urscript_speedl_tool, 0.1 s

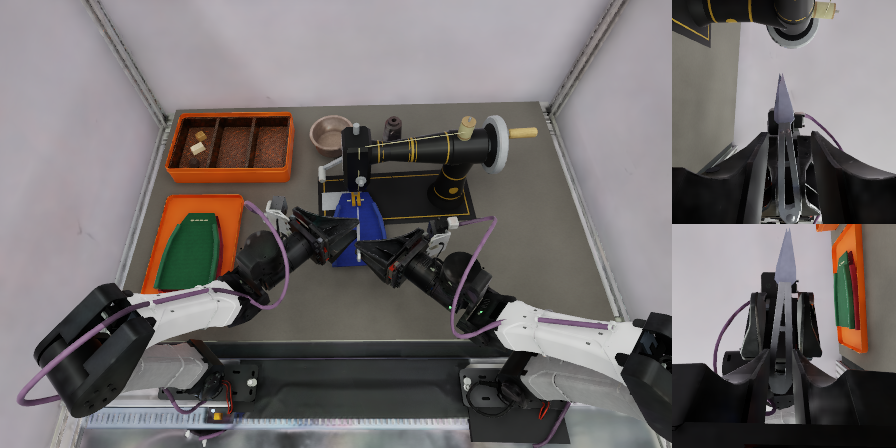R 27 655 315, -71 8 70, 0 99 -12, 18. L 3 658 361, 73 7 68, -1 -99 11, 35. Camera 858, -3 87 49, 100 4 0

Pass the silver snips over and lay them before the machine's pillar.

speedl(in_tool([0.062, 0.054, -0.096, -0.22, -0.24, -0.26]), a=5) # right
rq_move(244) # right
speedl(in_tool([0.078, -0.020, -0.104, 0.06, 0.40, -0.07]), a=5) # left
rq_move(156) # left
